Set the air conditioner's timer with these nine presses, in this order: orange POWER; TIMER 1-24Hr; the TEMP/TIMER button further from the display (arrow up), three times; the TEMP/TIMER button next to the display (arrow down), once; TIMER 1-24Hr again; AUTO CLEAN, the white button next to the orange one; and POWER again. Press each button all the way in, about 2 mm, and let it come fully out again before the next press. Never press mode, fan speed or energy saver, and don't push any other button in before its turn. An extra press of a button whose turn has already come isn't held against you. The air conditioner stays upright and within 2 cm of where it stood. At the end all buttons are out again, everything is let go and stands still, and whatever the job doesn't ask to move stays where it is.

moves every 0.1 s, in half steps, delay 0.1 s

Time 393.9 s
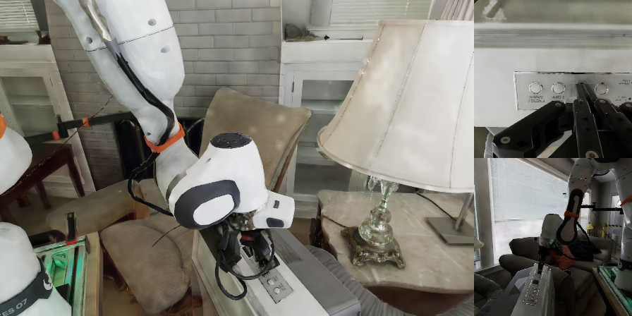C528 R512637361519598507455503589000e440483335

R500508500
R502506501
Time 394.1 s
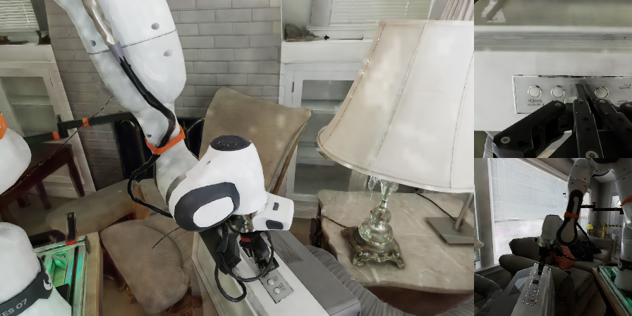C528 R511638361519598506455503589000e440484336

R502508501
R504508502
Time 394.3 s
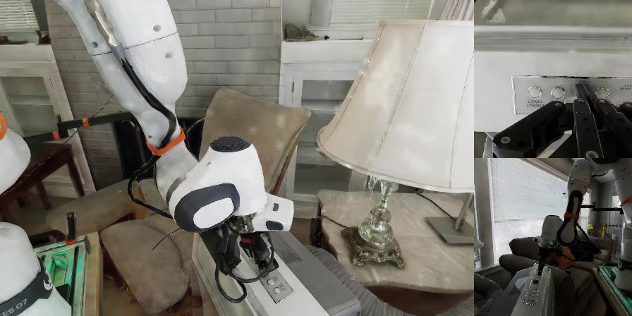C528 R511638361519598506455503589000e441484336

R504510502
R504514502
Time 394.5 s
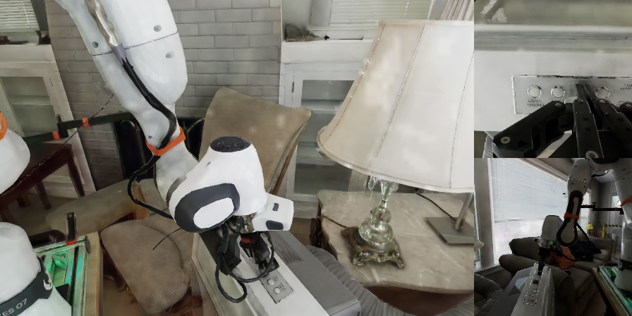C528 R512638361519598506455503589000e441484336

R502514501
R502514501
